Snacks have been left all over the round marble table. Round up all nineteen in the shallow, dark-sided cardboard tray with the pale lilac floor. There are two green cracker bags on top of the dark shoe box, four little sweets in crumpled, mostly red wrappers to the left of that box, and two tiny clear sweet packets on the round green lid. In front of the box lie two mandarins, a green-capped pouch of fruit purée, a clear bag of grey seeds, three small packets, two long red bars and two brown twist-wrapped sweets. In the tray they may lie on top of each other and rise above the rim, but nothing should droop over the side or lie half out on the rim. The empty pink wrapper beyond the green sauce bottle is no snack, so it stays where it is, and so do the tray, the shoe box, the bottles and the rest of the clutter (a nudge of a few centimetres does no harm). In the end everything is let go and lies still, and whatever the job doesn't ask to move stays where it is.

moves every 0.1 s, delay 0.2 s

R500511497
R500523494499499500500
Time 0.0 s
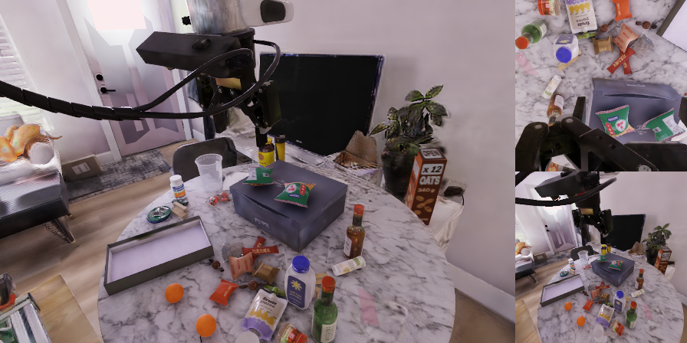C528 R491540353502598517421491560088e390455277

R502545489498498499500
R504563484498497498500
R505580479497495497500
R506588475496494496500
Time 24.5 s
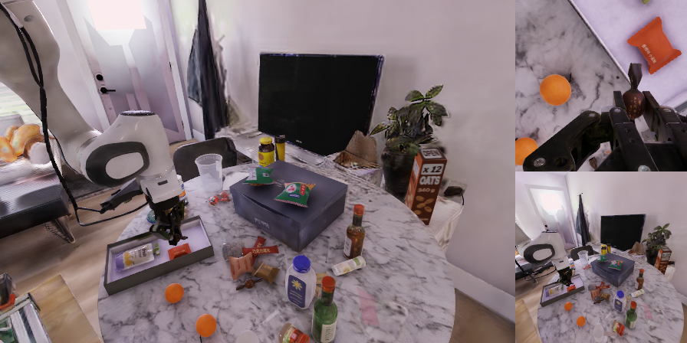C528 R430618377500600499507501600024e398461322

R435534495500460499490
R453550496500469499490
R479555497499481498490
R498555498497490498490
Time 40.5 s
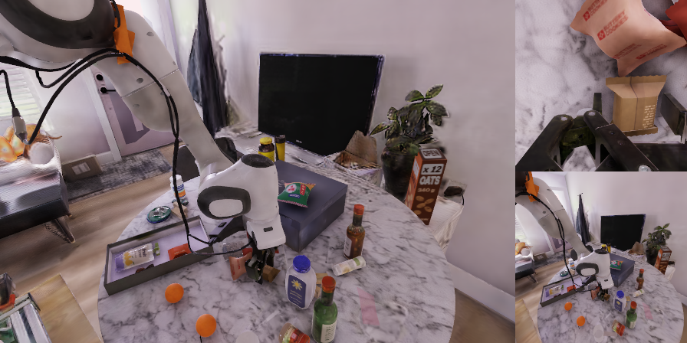C528 R496645369500600500549500587060e430490347

R502503501
R501502500
hold
hold
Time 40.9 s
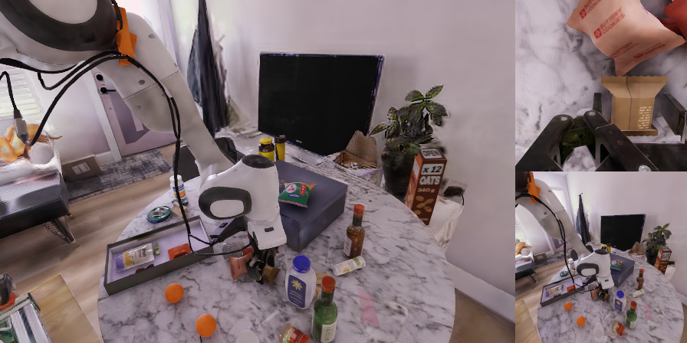C528 R497645370500600500549500587060e430490347

hold
hold
R500499500500500500460
R500499500500500500460
R500499500500500500460
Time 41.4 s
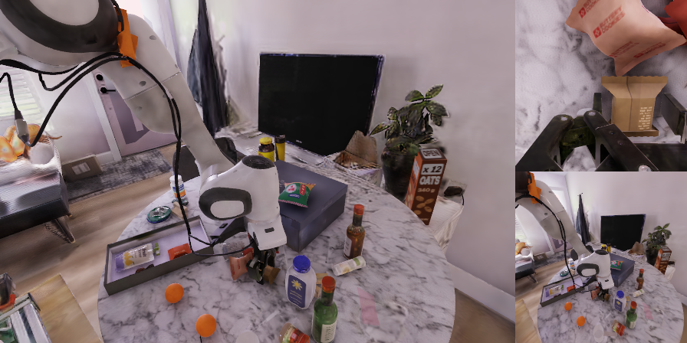C528 R497646370500600500549500587057e430491347

R499499500500500501460
R499500500500500501460
R499500500500500501460
R499488500
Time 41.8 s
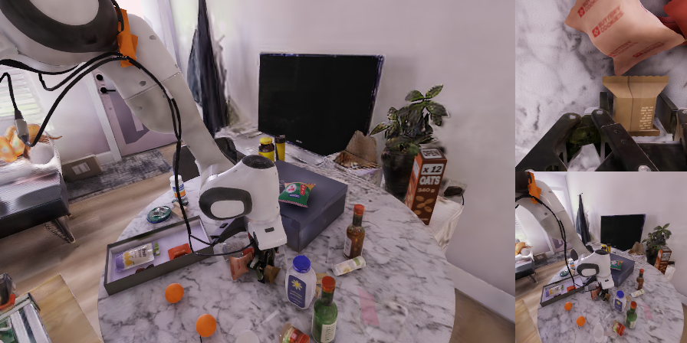C528 R497646370500600500549500587049e430490347

R499476500
R493452503500496501490
R486430506499491501490
R461424516499484502490
R437425525499479503490
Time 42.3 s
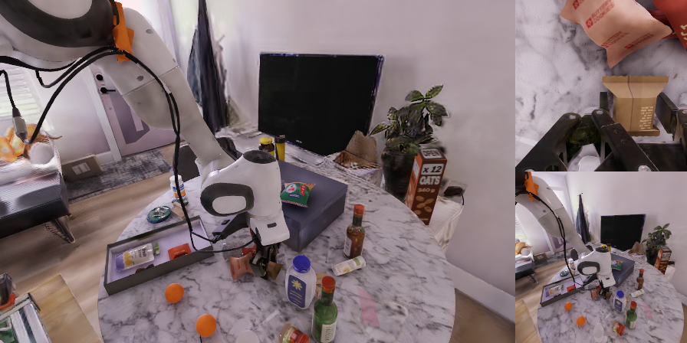C528 R500638371502600500545499590049e427486345

R416445533499473503490
R405464535499470503490
R403481535498468503490
R406491534498466502490
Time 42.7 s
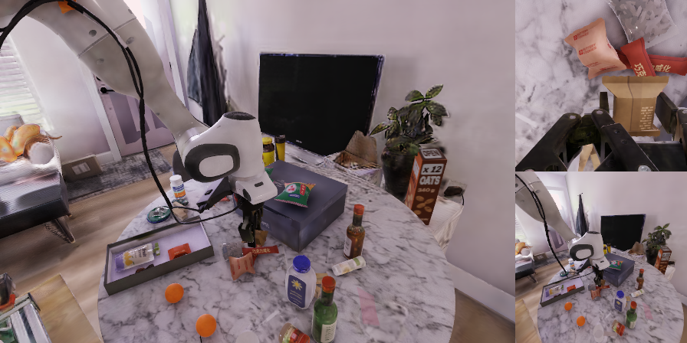C528 R484621385502600501519498598049e416474339

R412497535498466501490
R417500536499465500490
R423511535499468499490
R427523535500470499490
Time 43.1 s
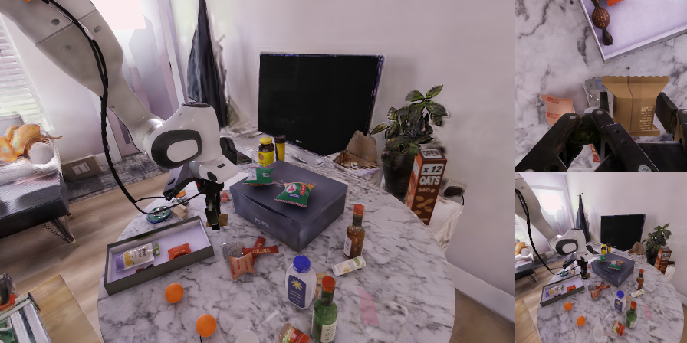C528 R456620399499600500484500599049e406471338

R450542523499478499490
R472560514499484498490
R493561505499491498490
R504555502499496498490
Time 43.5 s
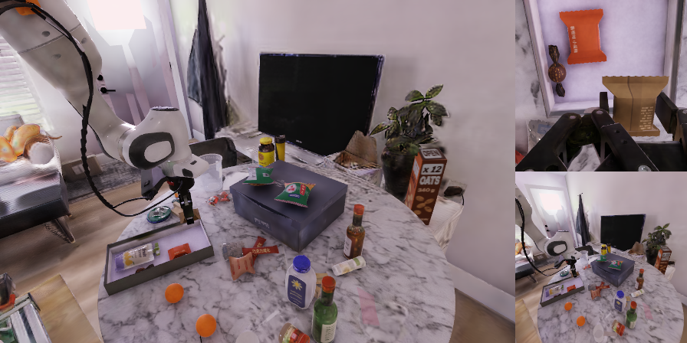C528 R436627409498600501460499591049e402475343

R507540502
R506527504
R503514505
R501507505
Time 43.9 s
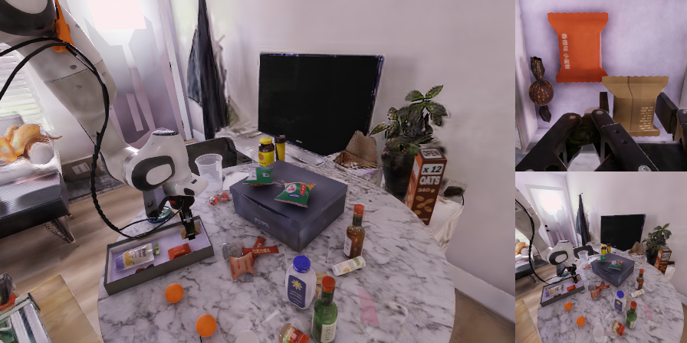C528 R436641408500600499457500590049e404483351

R500503503
R500502502
R500502501
R500503500
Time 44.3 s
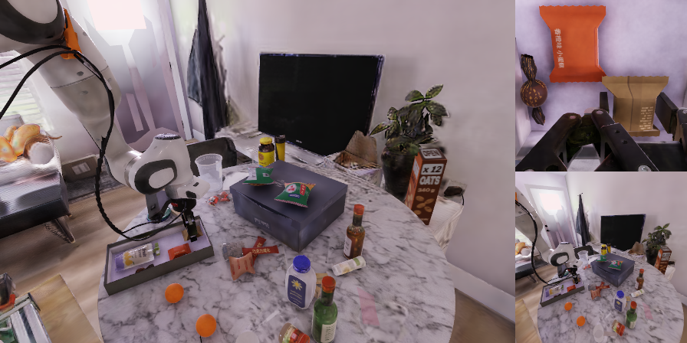C528 R436643409500600500457500590049e404485353

R500503500500499500516
R500503500500500500516
R501502500500500500516
R501501500500500500511
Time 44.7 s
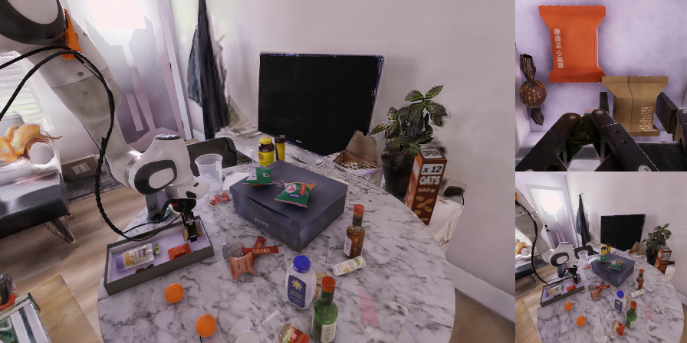C528 R436643409500600500456500590055e404485353

hold
hold
hold
hold
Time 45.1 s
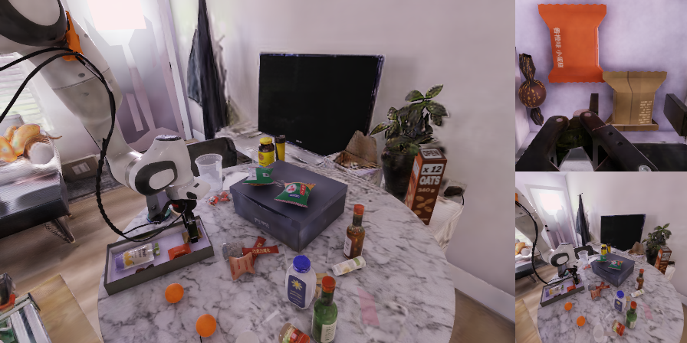C528 R437643410500600500456500590066e404485352

R499489500
R500478500
R508458497500501499500
R517440493500503499500
R538438481499506498500
R553443470499509497500
R566460462499513496500
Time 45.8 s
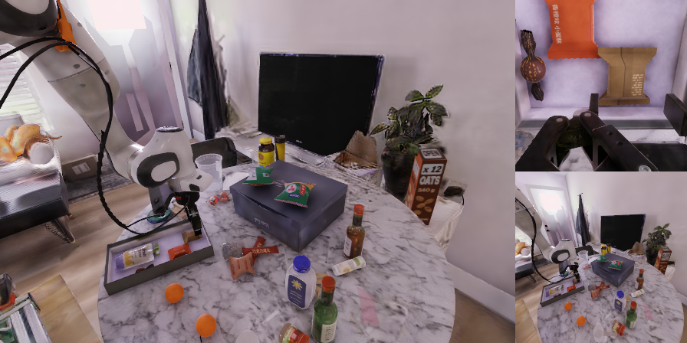C528 R443633412503600503457498590066e405481349

R572476458499515495500
R574488459499515495475
R576494463499515494475
R577501468500513494478
